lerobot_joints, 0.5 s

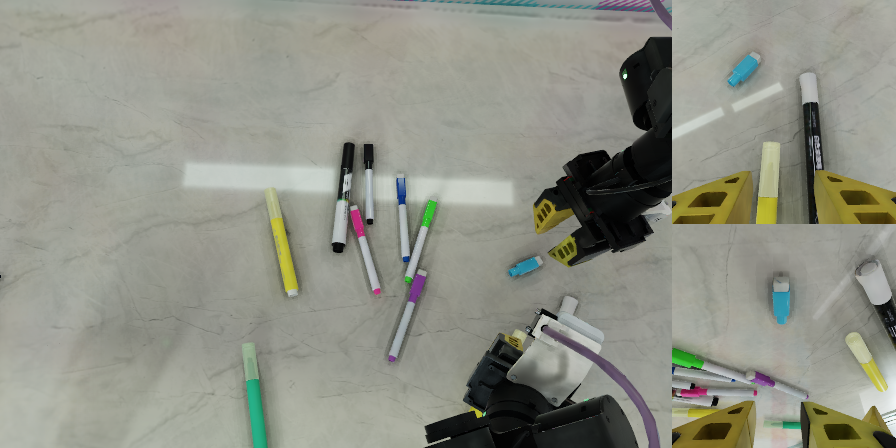R joints 3 127 112 -84 -23 66, 387 -221 98, -19 38 -91, -90 -43 1, 22. L joints -71 129 95 -18 -30 -32, 264 -197 73, 65 -35 -68, -47 -89 1, 30. Camera 149 3 755, 35 1 -94, 4 -100 0
{"right_j1.pos": 3.4, "right_j2.pos": 127.4, "right_j3.pos": 111.7, "right_j4.pos": -84.4, "right_j5.pos": -22.6, "right_j6.pos": 65.7, "right_grip.pos": 24, "left_j1.pos": -70.8, "left_j2.pos": 129.0, "left_j3.pos": 95.4, "left_j4.pos": -17.6, "left_j5.pos": -30.1, "left_j6.pos": -32.1, "left_grip.pos": 33}

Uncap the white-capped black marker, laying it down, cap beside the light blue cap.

{"right_j1.pos": 3.4, "right_j2.pos": 127.4, "right_j3.pos": 111.6, "right_j4.pos": -84.3, "right_j5.pos": -22.6, "right_j6.pos": 65.7, "right_grip.pos": 22, "left_j1.pos": -72.5, "left_j2.pos": 136.6, "left_j3.pos": 102.9, "left_j4.pos": -16.6, "left_j5.pos": -32.7, "left_j6.pos": -32.4, "left_grip.pos": 33}
